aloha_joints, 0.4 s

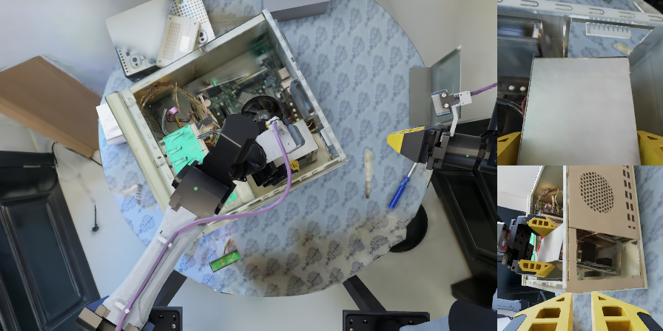R joints -12 123 113 -73 -64 -13, 455 -254 215, 24 87 -43, 24 -49 -84, 9. L joints -31 125 110 -35 27 17, 442 -48 166, 25 -68 -69, -87 -47 14, 69. Camera 397 -10 857, 1 5 -100, 0 -100 -5
[-0.547, 2.176, 1.921, -0.619, 0.468, 0.292, 0.74, -0.205, 2.153, 1.973, -1.268, -1.118, -0.230, 0.09]

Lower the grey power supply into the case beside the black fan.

[-0.562, 2.197, 1.887, -0.547, 0.446, 0.289, 0.30, -0.205, 2.153, 1.973, -1.268, -1.118, -0.230, 0.09]
